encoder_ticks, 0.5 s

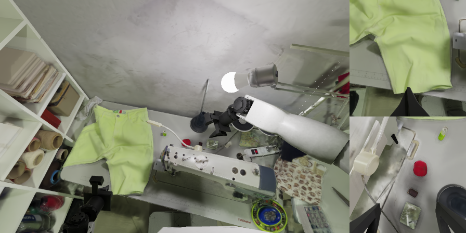R joints -42 -44 73 81 -10 -10 56, 519 -113 229, -12 54 -83, 98 17 -3, 65. L joints -48 13 12 -116 10 29 12, 263 347 195, 65 -6 -76, -9 -100 1, 0. Torso joints -45. Base. Head 0 60. Camera 161 59 990, 50 0 -87, -1 -100 0
1573,1551,2880,2975,1929,1929,2689,65,1505,2191,2189,731,2157,2379,2181,0,-45,0,0,2048,2048,2732

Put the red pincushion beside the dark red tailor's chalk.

1606,1446,2858,3101,1899,1897,2664,66,1505,2191,2189,731,2157,2379,2181,0,-45,0,0,2048,2048,2731
